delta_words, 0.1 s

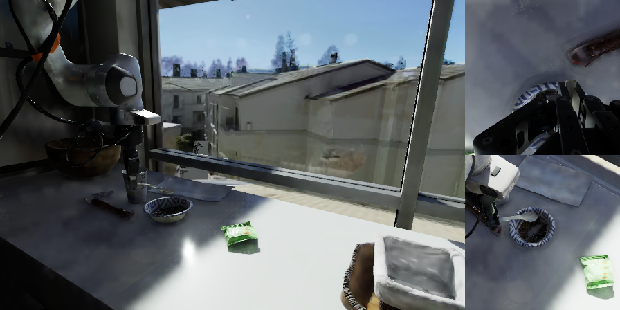R -284 268 752, 1 100 0, -48 1 88, 10. Camera 395, 0 23 97, 100 -2 0

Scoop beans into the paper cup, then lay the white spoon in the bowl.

R right 3 down 33 near 3 tipaway 2 ccw 2 tipright 4 close 10
